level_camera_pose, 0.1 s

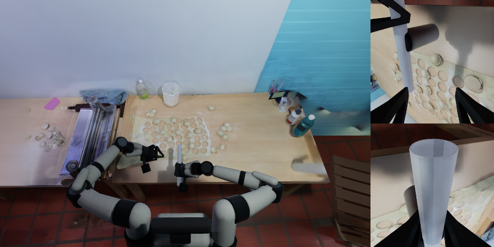R -38 1128 416, -34 91 24, -94 -35 -1, 24. L -152 1078 483, 64 77 5, -77 64 -2, 54. Camera 1270, 0 84 55, 100 0 0
R490782354466591524406465499024 L462769371564577505423564498054

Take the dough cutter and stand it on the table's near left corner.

R484781353464590525407464497000 L466770372569572504428569498055
